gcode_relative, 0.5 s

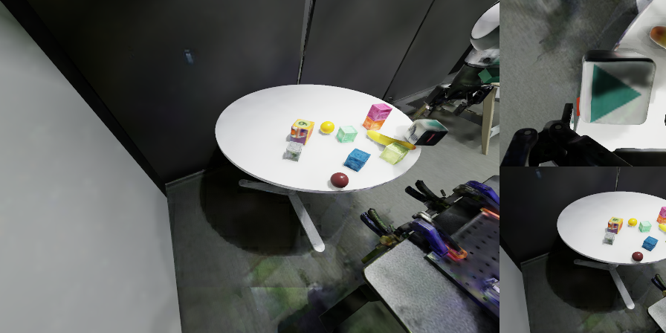R 414 -336 114, 0 0 -100, 54 84 0, 88. Camera 222 510 455, 65 -25 -71, -43 -90 -8

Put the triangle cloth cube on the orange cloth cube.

G91 G1 X0.3 Y5.3 Z-8.2
